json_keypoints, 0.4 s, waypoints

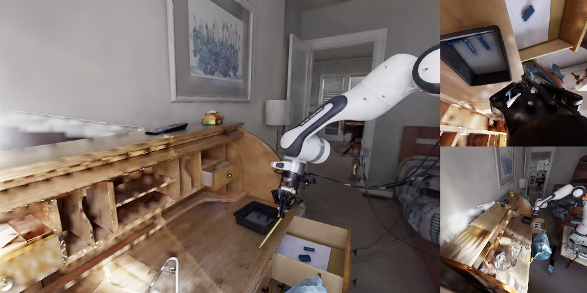R 602 3 99, -3 39 -92, -100 -1 3, 7. Camera 167 679 543, 75 -63 -21, -64 -76 -1
{"arm": {"points": [605.0, -43.3, 209.4, 615.2, 3.1, 98.4, 588.4, 2.9, 99.1]}}

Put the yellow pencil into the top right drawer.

{"arm": {"points": [535.8, -177.2, 215.9, 543.5, -134.8, 103.5, 523.5, -136.1, 103.4]}}
